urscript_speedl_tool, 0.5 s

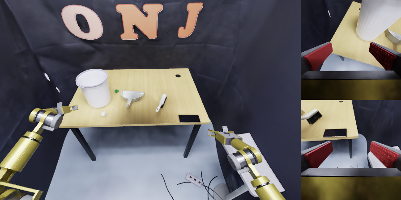R 423 780 519, 2 64 77, 100 1 -3, 83. L -536 717 634, -15 69 71, 95 -10 30, 83. Base. Camera 922, 0 70 71, 100 0 0

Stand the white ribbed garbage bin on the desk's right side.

speedl(in_tool([0.000, 0.000, 0.000, 0.00, 0.00, 0.00]), a=5) # right
rq_move(0) # right
speedl(in_tool([0.296, -0.106, -0.038, 0.16, 0.07, -0.56]), a=5) # left
rq_move(0) # left
set_base([0.000, 0.000, 0.000])
